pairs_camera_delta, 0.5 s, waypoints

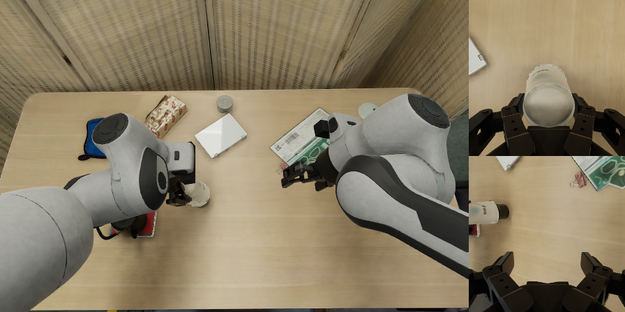R 156 68 709, -37 41 83, 93 12 36, 85. L -127 83 807, 26 40 88, 5 90 -43, 57. Camera 880, -1 -42 -91

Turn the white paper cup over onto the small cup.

R: rotation rx=+0.0 ry=-0.1 rz=+0.0 grip=+1 | L: position x=+6 y=+4 z=+8 rotation rx=+0.0 ry=+1.3 rz=-0.7
